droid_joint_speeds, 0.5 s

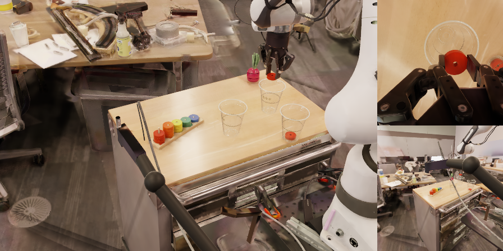R joints -17 25 3 -112 -3 137 -121, 593 -149 155, 0 0 -100, -93 -36 0, 36. Camera -492 669 913, 73 -34 -59, -42 -91 0

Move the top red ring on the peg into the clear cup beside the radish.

[0.00, 0.18, -0.02, 0.05, -0.02, 0.16, 0.00, 0.70]
